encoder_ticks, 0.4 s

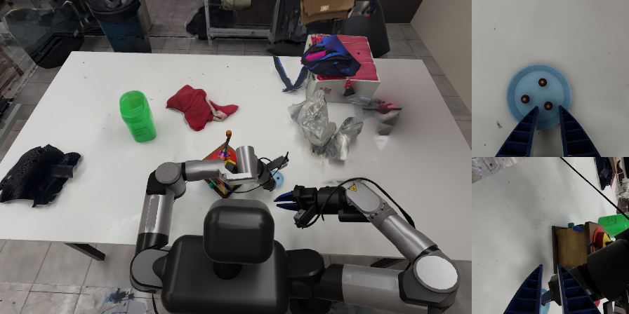R joints -66 -126 66 -131 12 -46 -66, 271 -167 157, 17 79 -59, 46 46 76, 18. L joints -98 27 -71 -84 -102 -64 -115, 422 -157 37, 27 -42 -87, -84 -54 0, 24. Camera -130 -32 1051, 55 3 -83, 5 -100 0
1302,618,2795,555,2182,1519,1295,18,935,2353,1243,1088,887,1318,740,24

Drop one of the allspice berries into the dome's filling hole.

1302,618,2795,555,2182,1519,1295,18,941,2342,1236,1103,880,1326,744,25
